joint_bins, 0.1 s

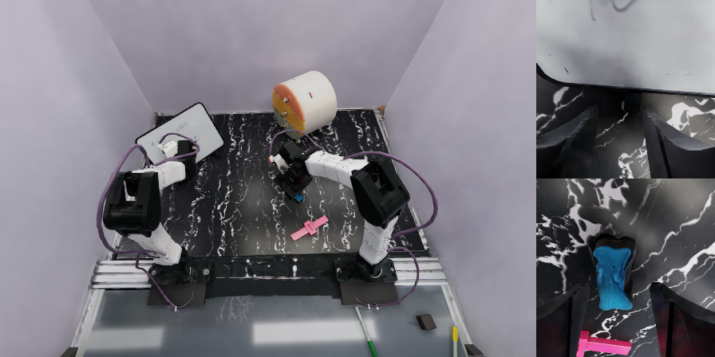R joints 36 109 72 -39 -3 -8, 295 -89 35, 18 17 -97, 71 -71 1, 55. L joints -2 99 52 -10 -33 -38, 375 358 40, 49 51 -70, 71 -70 -1, 42. Camera -124 16 851, 51 0 -86, -1 -100 0

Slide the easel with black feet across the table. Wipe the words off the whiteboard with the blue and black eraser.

128 129 128 129 128 128 158 129 130 128 130 129 129 121
